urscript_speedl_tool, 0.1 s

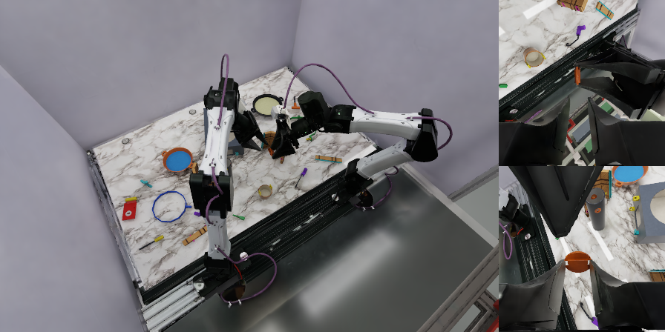R 85 718 519, -88 41 -25, -18 21 96, 38. L 40 673 516, 58 79 18, 74 -61 28, 27. Camera 940, 0 85 53, 100 0 0

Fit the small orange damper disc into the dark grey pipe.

speedl(in_tool([0.000, 0.000, 0.000, 0.00, 0.00, 0.00]), a=5) # right
rq_move(175) # right
speedl(in_tool([0.003, -0.002, 0.000, 0.00, 0.00, 0.00]), a=5) # left
rq_move(173) # left
